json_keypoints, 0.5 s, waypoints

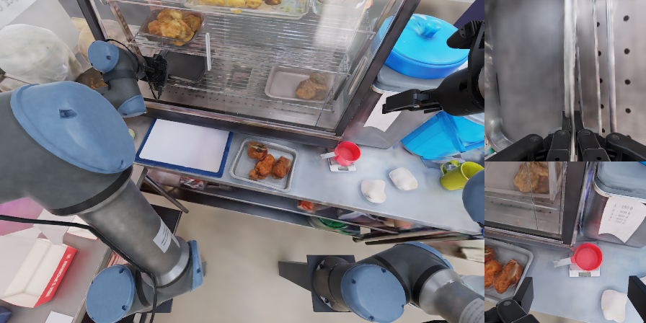R 375 -364 416, 47 -1 -88, 0 -100 1, 87. L 743 306 186, 63 -21 -75, -72 23 -66, 5. Camera 75 2 767, 43 0 -90, 0 -100 0
{"right": {"points": [317.9, -362.6, 521.3, 375.0, -310.7, 414.9, 374.5, -418.1, 416.4]}, "left": {"points": [668.4, 331.1, 276.2, 734.6, 308.8, 177.9, 752.3, 303.2, 194.1]}}

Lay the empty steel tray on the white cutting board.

{"left": {"points": [635.5, 312.7, 305.2, 705.9, 298.1, 208.6, 720.6, 295.2, 221.9]}}
